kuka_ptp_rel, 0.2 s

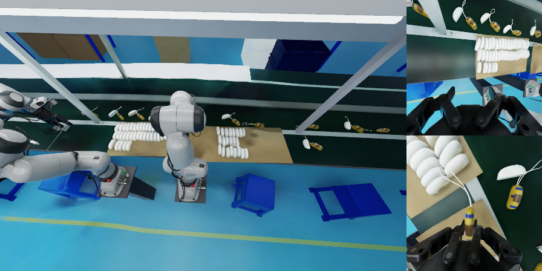R joints -6 1 8 -146 -1 145 -58, 440 -268 88, -4 0 -100, 88 -48 -3, 26. L joints 3 -28 46 -131 8 98 41, 250 579 305, 0 -31 -95, 0 -95 31, 90. Camera -237 -406 1084, 51 3 -86, 6 -100 0

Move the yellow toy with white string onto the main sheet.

R: PTP_REL {A1 3.73, A2 -3.84, A3 3.53, A4 -4.41, A5 1.97, A6 0.88, A7 5.27}
R: GRIP(0.0)
